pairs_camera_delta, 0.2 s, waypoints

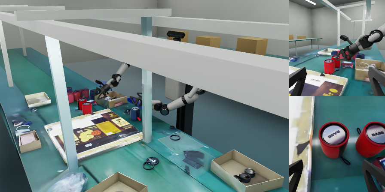R -397 5 2111, -71 68 -19, -51 -30 80, 90. L -71 -3 1863, -81 -44 38, 53 -30 79, 89. Camera 859, 0 -94 -34

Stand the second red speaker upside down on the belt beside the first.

R: position x=-1 y=-2 z=+0 rotation rx=-0.4 ry=+0.1 rz=+0.7 | L: position x=+0 y=+0 z=+0 rotation rx=+0.0 ry=+0.0 rz=+0.0 grip=+1
